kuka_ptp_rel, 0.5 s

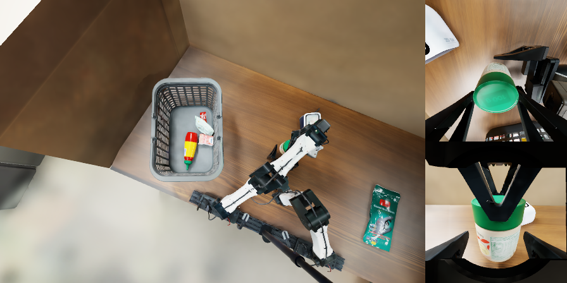R joints 52 142 54 87 47 2, 396 59 64, 100 9 -1, 8 -100 -2, 98. L joints -26 135 129 -85 -1 62, 409 55 126, 0 1 -100, -100 -3 0, 67. Camera 92 328 1199, 17 7 -98, 41 -91 0

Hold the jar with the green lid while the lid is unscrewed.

R: PTP_REL {A1 0.02, A2 -0.04, A3 -0.02, A4 -0.11, A5 0.06, A6 -0.07}
R: GRIP(97.8)
L: GRIP(25.9)
